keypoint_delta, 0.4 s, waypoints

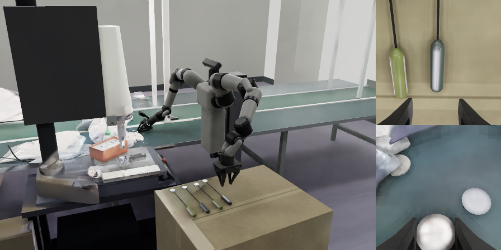R -351 855 2224, -78 56 -30, -36 0 93, 30. L 159 693 1201, 0 100 0, 90 0 43, 37. Base. Camera 867, 0 34 94, 100 0 0

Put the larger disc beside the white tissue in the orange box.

R531479491505507501506507492 L500500500504500502496500498 B500500500
